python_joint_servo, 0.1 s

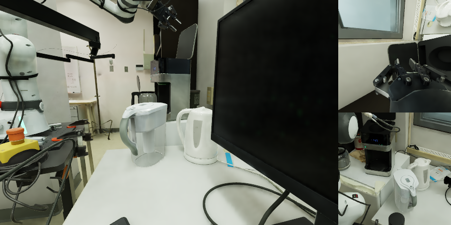R joints 31 -1 -26 -106 -33 156 -50, 732 58 543, 80 -14 -58, -57 9 -81, 40. Camera 364 -817 221, 34 92 -19, 94 -34 0
arm.servo_j([0.549, -0.010, -0.450, -1.847, -0.572, 2.723, -0.867])
arm.gripper.move(0.040)

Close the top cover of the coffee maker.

arm.servo_j([0.557, 0.021, -0.443, -1.822, -0.542, 2.719, -0.873])
